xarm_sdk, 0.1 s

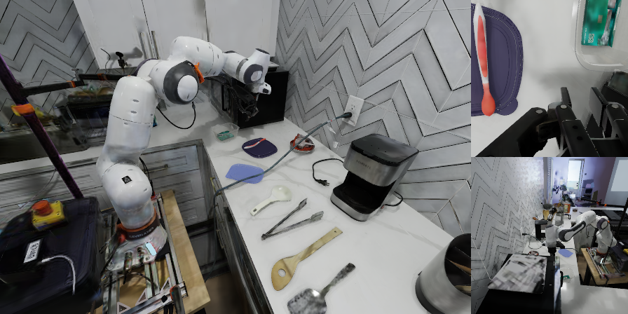R 616 315 139, -11 23 -97, -22 94 25, 26. Camera 115 -564 573, 36 74 -57, 89 -45 -2
arm.set_servo_cartesian([615.7, 315.5, 139.3, 165.6, -2.9, -165.9])
arm.set_gripper_position(254)

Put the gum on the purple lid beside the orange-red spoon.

arm.set_servo_cartesian([536.4, 350.6, 124.2, 159.2, -1.4, -168.6])
